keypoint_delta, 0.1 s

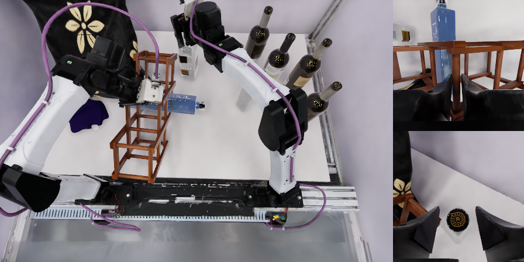R -38 581 572, -48 33 81, 86 -1 51, 65. L -158 611 315, 60 80 10, -12 21 -97, 12. Camera 830, 0 94 33, 100 0 0

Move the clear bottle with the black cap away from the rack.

R501504499497505496505506501 L500500500501497512498503488
